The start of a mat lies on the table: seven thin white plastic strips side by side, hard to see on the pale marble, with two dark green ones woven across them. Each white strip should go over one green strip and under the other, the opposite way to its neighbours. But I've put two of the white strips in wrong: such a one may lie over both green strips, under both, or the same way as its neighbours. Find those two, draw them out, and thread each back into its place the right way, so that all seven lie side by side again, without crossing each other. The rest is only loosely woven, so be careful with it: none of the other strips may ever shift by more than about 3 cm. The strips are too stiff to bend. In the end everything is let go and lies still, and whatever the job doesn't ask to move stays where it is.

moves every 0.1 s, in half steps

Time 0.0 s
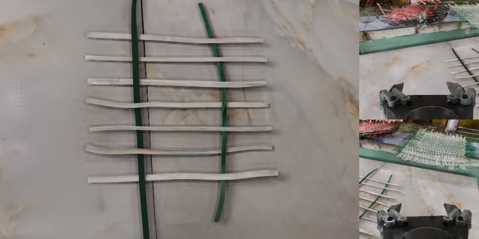C570 R626668305471557577593499537090e640627158 L463666284512558580599501485090e480620136

R492508501497492495460 L511508508496498499460
R483516504493486491460 L524516514494498501460
R475528506492478487460 L545520527492498501460e461514521
R467532507490472484464e596470548 L554528530488498498465e449522533
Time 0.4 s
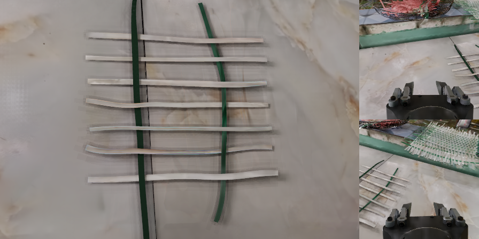C570 R623671305467562572589494546048e646626162 L466670286508562578599501489047e477622139

R467536505488472482476e604464562 L566530534486500498477
R465538503486472482487 L564530535486498500489
R480524501491484491500 L548518519492502501500e379462551
R481520505493484491500 L546522515492502501500
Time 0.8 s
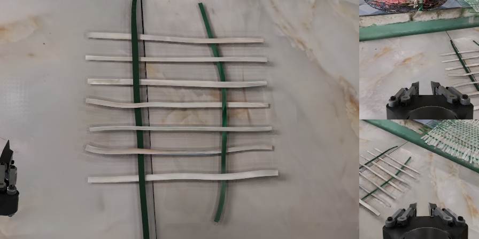C570 R617677306463570561579489561024e663621173 L476675292507568573600500490025e454619149

R473532504490476484500e576466578 L551532524486496500500
R481520505494482489500e564462562 L542520520492500499500e415492583
R482522501492482489500 L539520522492502501500
R475532503488476484500 L547534525486498500500
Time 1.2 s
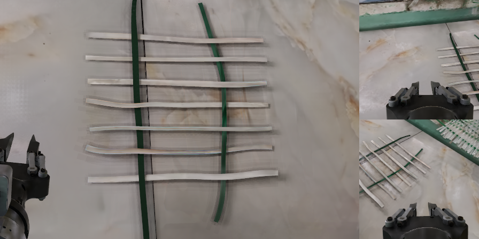C570 R612682307461578549566486574024e677614189 L485681297505575566600499494025e439622168

R481520505493484491500 L539516524494500499500e455514586
R481520505493484491500e543460577 L537518522492500501500e472522585
R473530504490476484500e556440615 L547532525486498502500
R485522504494482487500 L539518524494500499500
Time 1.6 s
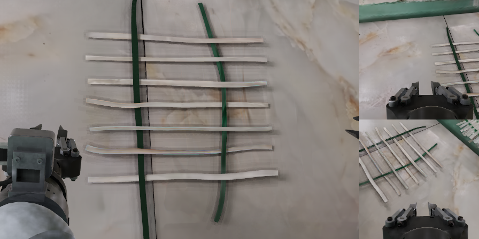C570 R607687308462584539554485583024e686606208 L493686301504580560600498496025e435630186

R484524502492484489500 L539518524494498499500e501532575
R475530504488478484500 L547530527488496500500e510544600
R487518508494484489500e519448594 L537518524492500501500
R491522505494482487500 L537520526492498501500
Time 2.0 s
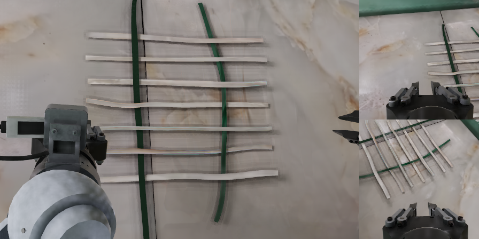C570 R603691309465589530542487590024e690598226 L500690306502584555600498499025e437637201

R473532502490476484500 L546530529488496500500e534546584
R485520508494482487500e495470588 L537520522492498499500e510516570
R485528508490478482500e488470599 L531520523492498503500
R482534512489472478500e476460628 L545530527488496502500
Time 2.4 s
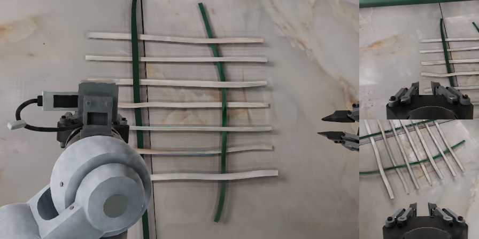C570 R598695309466592522531489595024e689594241 L508695310500588548600499502025e443643214

R489528508490478482500e474446622 L539520522492498499500e519512561
R488532510489472476500e457432645 L531522521492498501500e510498568
R491534517490470474500e444430652 L534526527490498503500
R500528516491474477500e450442622 L535522521490498499500
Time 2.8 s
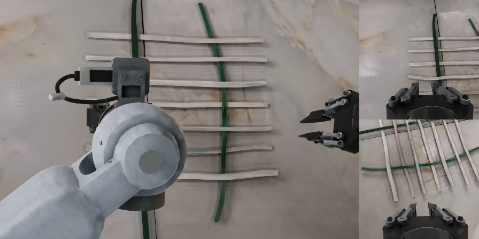C570 R592700309470595512517493598024e684589259 L516700314500590543600499503025e449647225

R507522519493478479500e452454594 L524518518492498501500e510494554
R498520512494484485500 L522518515493498503500e504486559
R489516506495488491500 L524514518493498503500
R491514505497490493500 L521514511494498501500
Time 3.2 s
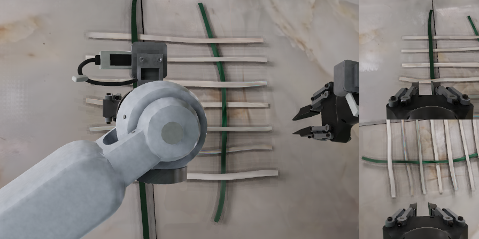C570 R591704311480598504503497600024e674582276 L521703318499593537600499505025e452646236

R495510505499492494500 L513510510e495480538
R495508503497494495500e471476536 L509510505496500499500e484470542
R495506503497494495500e471472536 L505506509
R499506508499494494500 L509506507498500502500
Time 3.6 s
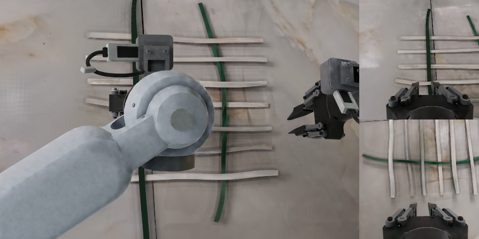C570 R590705311483599501498498600024e670580282 L523704319499593536600499506025e451644241

R497508504499496496500 L512506504e495478536
R495508503498496498500 L509506505498498500500e488468543
R496508501497494495500e467472532 L503506508
R498506502e467464532 L504506503
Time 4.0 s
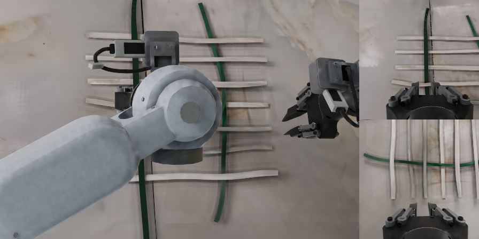C570 R588707311485599499494501600024e665577286 L525706320498594534600499507025e451640247

R503500507 L504502499e495482521
R506500503 Le493480521
hold
hold
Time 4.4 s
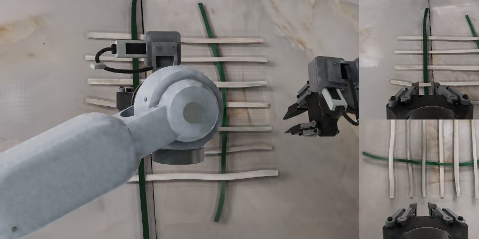C570 R589707312487599499493500600024e663575288 L525706320498594534600499507025e450638250

hold
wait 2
R496504501 L499504504
R493508503 L499506506498502500500
R492510501 L499508508e490470529
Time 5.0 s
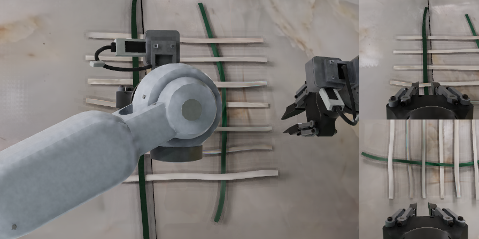C570 R588708312487599499493500600024e662575289 L526707321499594533600499506025e450637250

R494504501e477476517 L499504506e487462534
R494504501e471470520 L493504509
R499506506 L497508508
R496510501500502500500 L499510508e495478521
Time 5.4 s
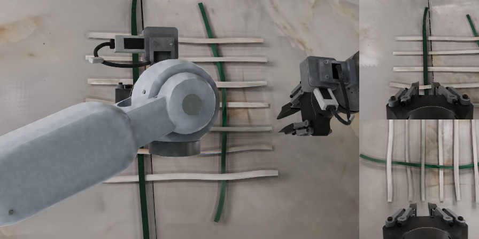C570 R587708313487599499493500600024e658572292 L525708322499594533600499506025e448633254

R496508499e478482515 L501504506e492470525
R494506501e469474520 L495504507502502502500
R499506506 L495508507
R497510504 L495510507500502502500
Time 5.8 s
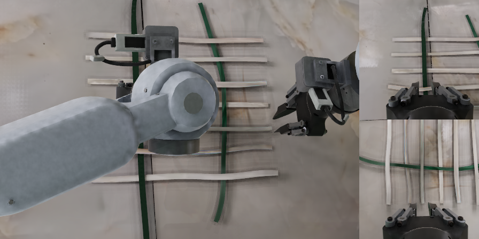C570 R585710313486599499494500600024e653569295 L525709323499594534600499505025e447629258

R496506499e476484515 L497504506e497478518
R494506499e469480518 L499504506e497474522
R497506504 L497506508
R496510501 L495510507
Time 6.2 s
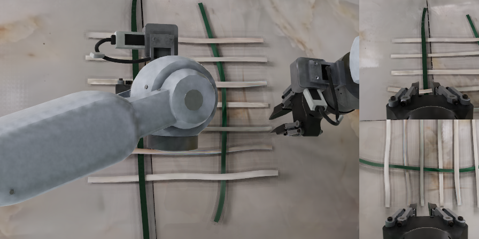C570 R584711313486599499494500600024e649567298 L525710325499594534600499505025e447626260

R496506501 L497506506
R494506501e470484514 L499506504500502500500
R492508501e463482517 L501508504e498484514
R498510502 L499510504e500482516
